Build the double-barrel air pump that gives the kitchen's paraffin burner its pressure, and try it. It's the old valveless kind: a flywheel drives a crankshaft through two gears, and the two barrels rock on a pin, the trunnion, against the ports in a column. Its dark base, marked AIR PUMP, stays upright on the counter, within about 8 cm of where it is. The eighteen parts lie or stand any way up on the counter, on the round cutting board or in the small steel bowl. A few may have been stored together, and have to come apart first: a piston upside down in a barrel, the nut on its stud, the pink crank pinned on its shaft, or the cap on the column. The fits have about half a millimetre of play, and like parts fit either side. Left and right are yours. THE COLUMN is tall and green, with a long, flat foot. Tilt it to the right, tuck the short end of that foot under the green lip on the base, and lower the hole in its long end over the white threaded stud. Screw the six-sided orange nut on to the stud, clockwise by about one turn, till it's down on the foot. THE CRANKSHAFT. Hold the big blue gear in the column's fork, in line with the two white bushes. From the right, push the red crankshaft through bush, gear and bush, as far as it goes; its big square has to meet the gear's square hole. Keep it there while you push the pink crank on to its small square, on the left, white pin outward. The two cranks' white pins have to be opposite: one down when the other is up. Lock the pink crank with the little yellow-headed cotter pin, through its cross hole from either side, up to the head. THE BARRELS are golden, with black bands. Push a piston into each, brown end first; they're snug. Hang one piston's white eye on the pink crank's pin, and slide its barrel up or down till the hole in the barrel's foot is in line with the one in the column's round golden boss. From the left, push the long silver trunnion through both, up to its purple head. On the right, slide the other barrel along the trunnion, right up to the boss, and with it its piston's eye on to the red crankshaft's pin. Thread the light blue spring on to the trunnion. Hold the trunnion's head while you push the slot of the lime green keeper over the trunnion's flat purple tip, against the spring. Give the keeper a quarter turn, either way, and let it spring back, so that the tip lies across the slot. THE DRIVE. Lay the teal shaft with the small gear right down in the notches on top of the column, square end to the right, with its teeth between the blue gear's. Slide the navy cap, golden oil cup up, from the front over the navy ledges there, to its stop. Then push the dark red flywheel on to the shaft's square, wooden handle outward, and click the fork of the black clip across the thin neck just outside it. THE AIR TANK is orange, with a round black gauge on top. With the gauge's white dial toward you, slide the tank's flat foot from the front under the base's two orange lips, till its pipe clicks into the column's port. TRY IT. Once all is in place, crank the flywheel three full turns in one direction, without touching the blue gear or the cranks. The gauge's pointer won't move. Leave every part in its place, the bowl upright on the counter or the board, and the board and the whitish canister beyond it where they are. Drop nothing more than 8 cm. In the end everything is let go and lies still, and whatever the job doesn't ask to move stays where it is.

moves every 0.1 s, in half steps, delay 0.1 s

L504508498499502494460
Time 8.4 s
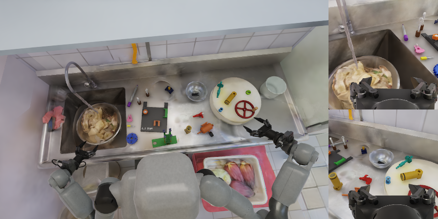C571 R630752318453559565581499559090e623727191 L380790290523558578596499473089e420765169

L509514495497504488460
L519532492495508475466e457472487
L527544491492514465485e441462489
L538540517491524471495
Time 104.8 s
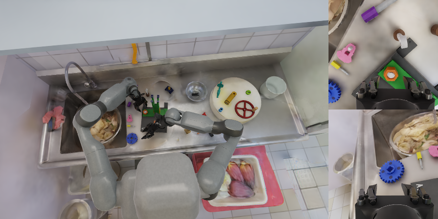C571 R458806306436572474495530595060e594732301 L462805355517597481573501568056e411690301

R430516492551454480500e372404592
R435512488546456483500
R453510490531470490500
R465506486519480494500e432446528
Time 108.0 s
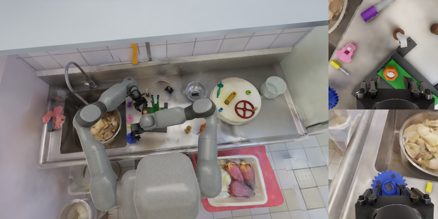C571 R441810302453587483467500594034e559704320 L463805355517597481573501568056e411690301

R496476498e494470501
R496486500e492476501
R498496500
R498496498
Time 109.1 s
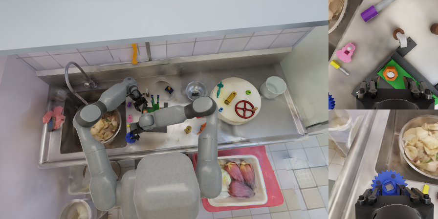C571 R440807301453587483467500594034e558699320 L463805355517597481573501568056e411690301

hold
R506490501506496503490
R514482502509492505490
R538466504519484510490
R557456509529480513490e562428485
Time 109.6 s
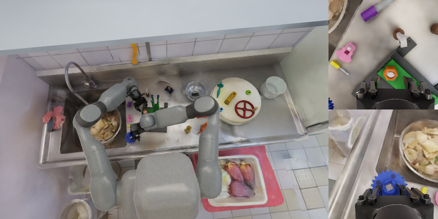C571 R442803301450585486461492592034e564695319 L463805355517597481573501568056e411690301

R590470523536488516490e596436473
R614492538540494519490
R627502535535506524490 L503490494498498496468
R623496531533516530490 L507478491497494492468
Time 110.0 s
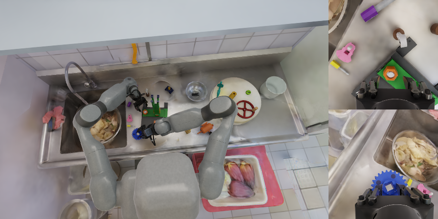C571 R460798308437577506459460582034e584689312 L463805354518596480573500568047e409689300

R612476521532522538490 L513452479494488483477
R603464514529524542490 L520432468491482477494
R595452513527526542490 L520428448485474472500
R593448517527526542490e616552389 L522430432480470465500
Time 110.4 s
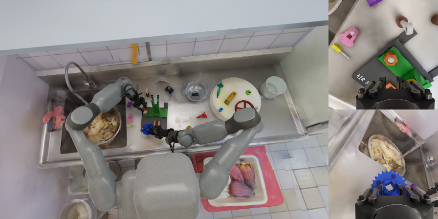C571 R478788313420550533487431571034e610695296 L467793348536591477563495578025e399688294

R594448521530522538490e598546389 L521448424474464465500e409518437
R602454526530522534490 L523460424470458464500e413530431
R611468529537514525490 L533474429468452466500
R616484526544506517490 L535482440469448472500
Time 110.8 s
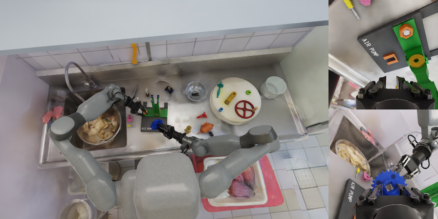C571 R494775317415516550514415551034e626701278 L472784334565573477534499594025e383690281

R623504529548502506490 L544486449469444476500
R623520529547498493490 L548486453468440480500
R617522530540502487490e528502437 L554490454469440488500
R609518533534506484490 L560490453468442496500e459524437
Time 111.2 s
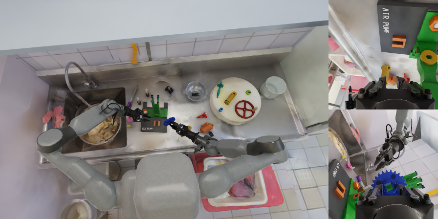C571 R514774321414499550515404524034e632702268 L480782328579560493496516599025e373694270

R578508523522508488490 L575486444479450510500e475516459
R554504519513508493490 L585478442487456521500
R525500507506504497490 L604462452505474525500
R512504501 L612456469519490526500
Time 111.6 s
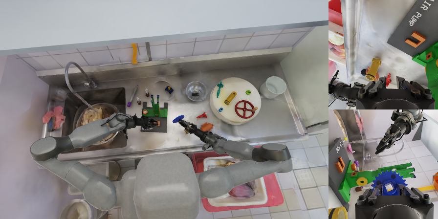C571 R527775326416497554509401510034e635702259 L496779320569570517455523586025e371696267

L605452494524500517500
L594454509523506507500
L560470519518504502500e539504547
L539480515510502499500e523506527
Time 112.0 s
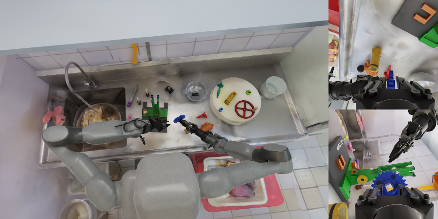C571 R528775326416498554509401510034e635702258 L515770321564571528455506589025e381693280

L513494510
L503496506
L497500506
L497500506
